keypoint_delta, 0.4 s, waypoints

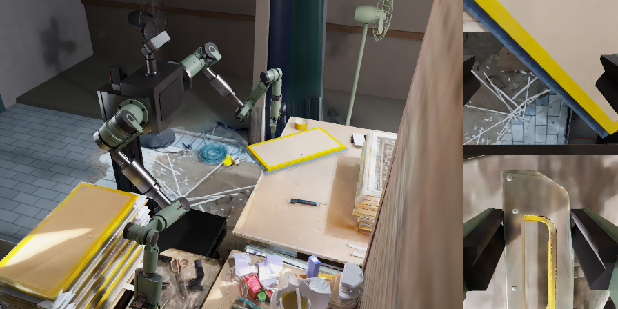R -303 1280 842, -14 95 -27, -89 0 45, 44. L 243 1169 1965, 2 100 0, -31 1 -95, 75. Camera 1272, 0 56 83, 100 0 0

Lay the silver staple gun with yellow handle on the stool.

R501520491512501495484499509 L500500500
